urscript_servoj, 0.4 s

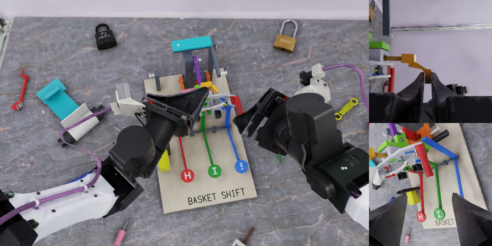R joints 28 70 51 -18 6 49, 317 -124 199, 75 29 -59, -13 -81 -57, 60. L joints -44 95 42 55 -18 -88, 361 -17 245, 90 -44 3, -3 -1 100, 8. Camera 5 6 868, 42 1 -91, 0 -100 -1
servoj([0.4800, 1.2153, 0.8978, -0.3196, 0.0974, 0.8540]) # right
rq_move(82) # right
servoj([-0.7690, 1.6504, 0.7271, 0.9578, -0.3082, -1.5340]) # left
rq_move(232) # left

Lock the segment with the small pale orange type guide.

servoj([-0.7577, 1.6684, 0.7181, 0.9846, -0.2923, -1.5327]) # left
rq_move(255) # left
